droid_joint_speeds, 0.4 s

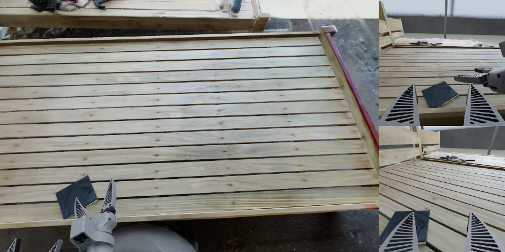R joints -49 -14 -43 -134 35 -61 -39, 490 126 101, 76 42 -50, 48 -87 1, 119. L joints 127 -3 -7 -164 -6 17 -7, 341 243 161, 93 -3 -36, -3 -100 2, 119. Camera 477 -211 790, 36 -1 -93, -1 -100 1

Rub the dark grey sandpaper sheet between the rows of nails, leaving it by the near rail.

[-0.01, 0.00, 0.00, 0.00, 0.00, 0.01, 0.00, 0.00, 0.00, 0.00, 0.00, 0.00, 0.00, 0.00, 0.00, 0.01]
